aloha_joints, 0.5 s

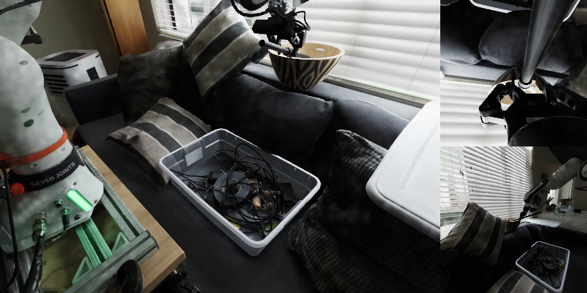R joints 13 39 -24 -87 34 145 -34, 805 -78 196, 43 5 -90, -12 99 0, 59. Camera 37 -534 441, 52 59 -62, 72 -69 -6
[0.229, 0.677, -0.419, -1.519, 0.587, 2.539, -0.593, 0.67]

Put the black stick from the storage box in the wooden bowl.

[0.256, 0.581, -0.444, -1.592, 0.552, 2.519, -0.585, 0.78]
